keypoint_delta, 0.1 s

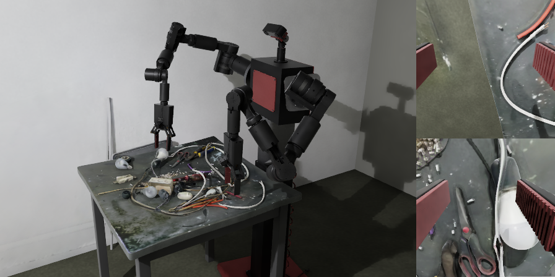R -228 742 1899, -6 99 -11, -86 1 51, 64. L 91 718 1402, 0 100 3, -32 -3 95, 86. Camera 850, 0 34 94, 100 0 0

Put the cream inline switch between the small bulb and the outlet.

R552501537525502537502501509 L500500500500500500500500500
